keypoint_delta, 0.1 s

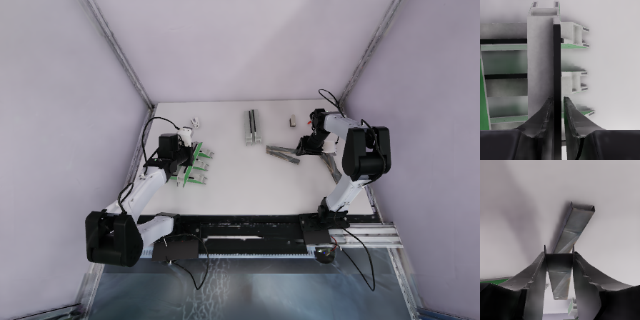R 268 787 487, -7 100 1, -18 -1 -98, 25. L -241 725 429, 17 68 71, 97 -1 -23, 7. Camera 852, -3 87 49, 100 3 0

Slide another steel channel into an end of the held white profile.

R500500500496500475505500524 L501496504494491511507490508
